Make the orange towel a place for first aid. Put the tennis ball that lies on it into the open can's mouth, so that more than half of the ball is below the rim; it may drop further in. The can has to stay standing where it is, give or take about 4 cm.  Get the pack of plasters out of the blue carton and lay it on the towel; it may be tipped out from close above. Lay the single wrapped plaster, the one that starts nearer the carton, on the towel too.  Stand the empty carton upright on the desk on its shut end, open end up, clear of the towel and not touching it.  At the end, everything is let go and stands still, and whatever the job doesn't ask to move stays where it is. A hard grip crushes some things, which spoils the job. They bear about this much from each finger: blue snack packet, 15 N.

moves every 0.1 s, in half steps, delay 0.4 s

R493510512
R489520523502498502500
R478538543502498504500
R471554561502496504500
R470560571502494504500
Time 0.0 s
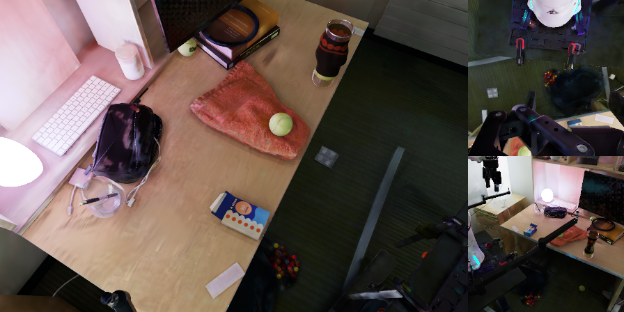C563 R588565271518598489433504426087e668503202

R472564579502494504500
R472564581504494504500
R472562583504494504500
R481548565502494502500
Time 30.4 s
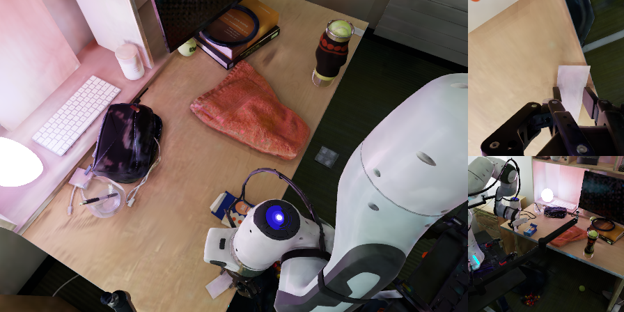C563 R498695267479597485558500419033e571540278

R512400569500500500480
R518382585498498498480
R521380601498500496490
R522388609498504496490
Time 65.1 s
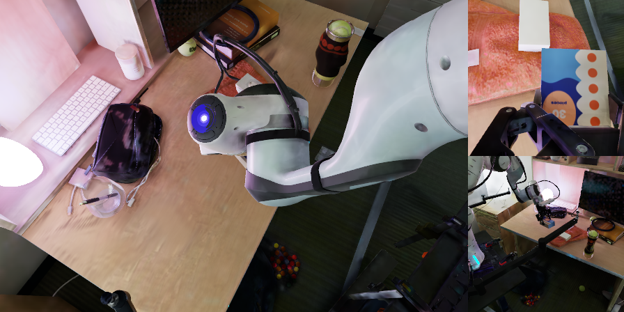C563 R519664341531589532573499432073e577526276

R478488413456482532500
R478490413458482530500
R478490415458482530500
R476490417458482532500
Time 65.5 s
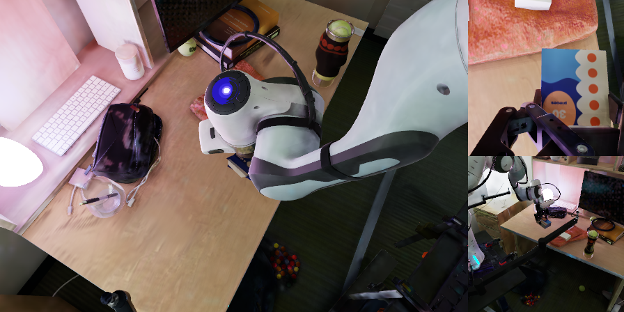C563 R514665333516597516577498436073e583524281

R474494417458482532500
R472500420460482534500
R470506422460484534500
R472514428458486534500
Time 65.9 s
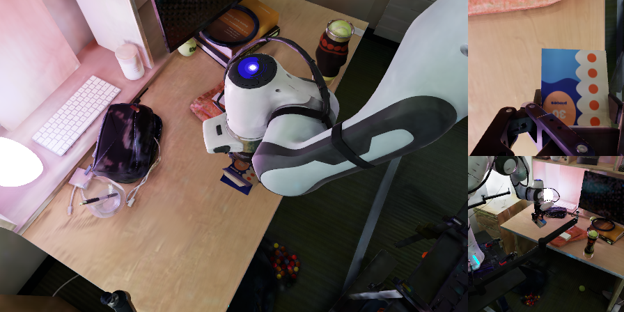C563 R509665322499600493582497443073e591524288

R473518435456490534500
R473522443454492532500
R471524448454494532500
R469522450452494532500
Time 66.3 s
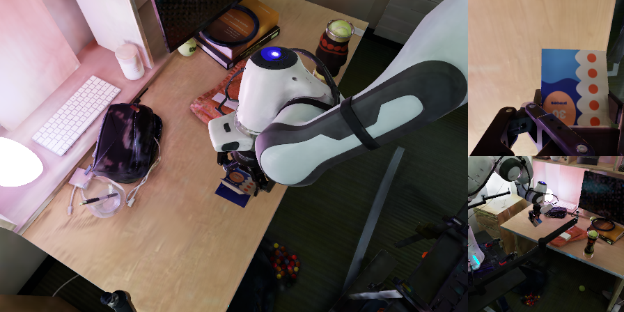C563 R505666312486595473585498448073e598529296

R466520452452494532500
R464518452450496533500
R462516454450496533500
R462516456450496533500
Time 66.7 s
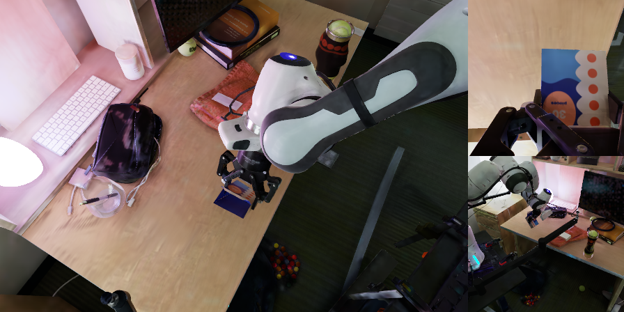C563 R503671306474585454586498448073e605540306

R462516458452496536500
R468518468456496534500
R473516479462496530500
R477510487469496526500
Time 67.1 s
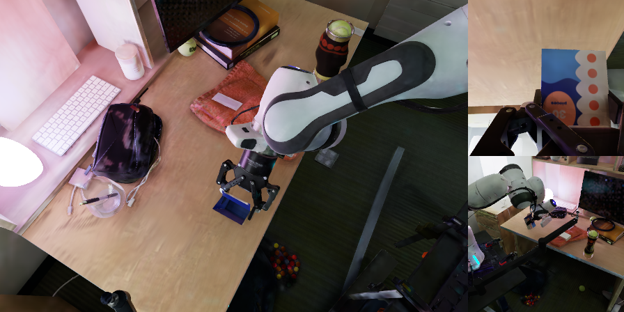C563 R501676300464568436586497448073e611555312

R478498493479496521500
R480492495485496517500
R482488495489496513500
R486488493489494511500e480512493
